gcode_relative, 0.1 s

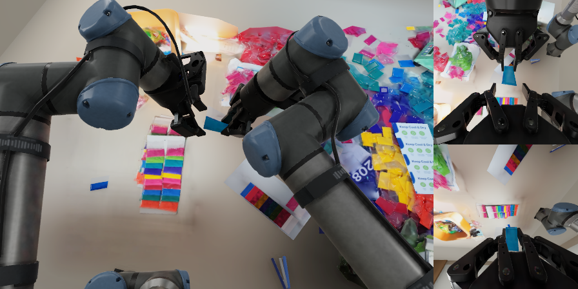R 424 105 410, -10 46 -88, -98 -20 0, 29. L 411 164 430, 10 -45 -89, -98 -21 0, 64. Camera 62 44 996, 46 11 -88, 23 -97 0

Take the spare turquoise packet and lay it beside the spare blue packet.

T1 G91 G1 X-0.3 Y0.9 Z0.9 A0.0 B0.0 C0.0 S0.0
T2 G91 G1 X0.2 Y-1.2 Z0.1 A0.0 B0.0 C0.0 S64.6
